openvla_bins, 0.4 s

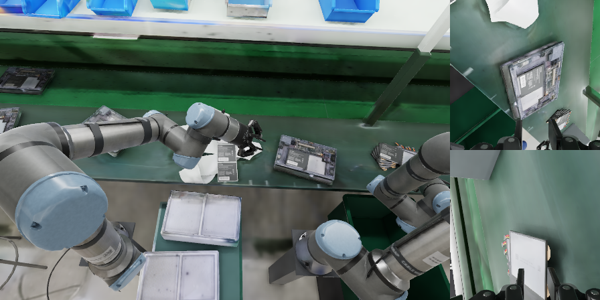R 812 84 1060, 35 -30 89, -28 87 41, 27. L 130 -21 915, 67 25 70, 35 -94 0, 30. Camera 975, 3 -54 -84

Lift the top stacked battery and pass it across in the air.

137 119 142 128 128 128 80 128 128 128 128 128 128 89
